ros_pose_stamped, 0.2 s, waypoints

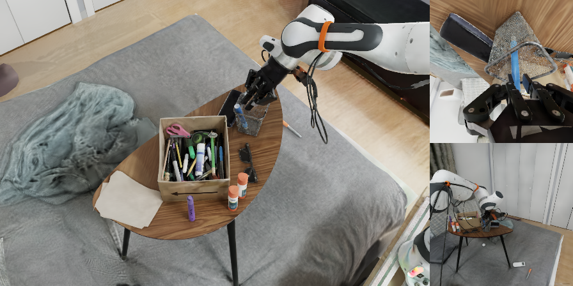R 669 47 121, 25 56 -79, -91 41 0, 25. Camera 176 764 1054, 40 -46 -79, -75 -66 0
pose: {position: {x: 0.6689, y: 0.0467, z: 0.1212}, orientation: {x: -0.515, y: 0.792, z: 0.178, w: 0.275}}
gripper: {position: 0.0252}

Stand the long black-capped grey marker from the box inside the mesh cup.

pose: {position: {x: 0.6619, y: 0.0349, z: 0.1569}, orientation: {x: -0.522, y: 0.790, z: 0.177, w: 0.269}}
gripper: {position: 0.0253}
